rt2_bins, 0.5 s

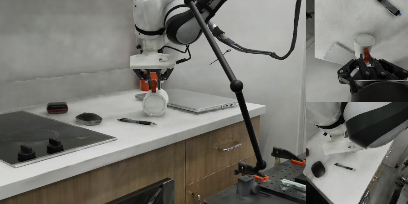R 566 110 102, 33 -41 -85, 76 65 -2, 22. Camera -412 1067 316, 70 -68 -20, -70 -72 0

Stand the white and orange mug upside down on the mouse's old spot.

0 128 129 128 117 118 129 185
